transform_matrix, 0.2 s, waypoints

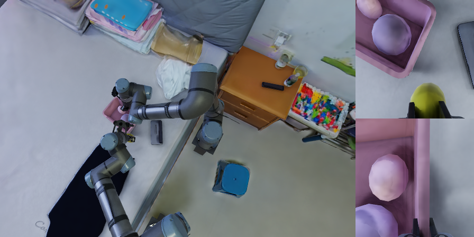R 545 -259 79, 1 10 -100, -17 -98 -10, 12. L 425 -75 190, 10 -24 -97, -94 -34 -1, 28. Camera 46 -6 1445, 13 -24 -96, -88 -48 0
right matrix: 0.985 -0.172 0.015 0.545 -0.172 -0.980 0.098 -0.259 -0.002 -0.099 -0.995 0.079; gripper: 0.012
left matrix: 0.329 -0.940 0.096 0.425 -0.909 -0.342 -0.239 -0.075 0.257 -0.009 -0.966 0.190; gripper: 0.028

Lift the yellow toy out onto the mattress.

right gripper: 0.000
left matrix: 0.330 -0.940 0.093 0.425 -0.909 -0.342 -0.237 -0.074 0.255 -0.006 -0.967 0.164; gripper: 0.000
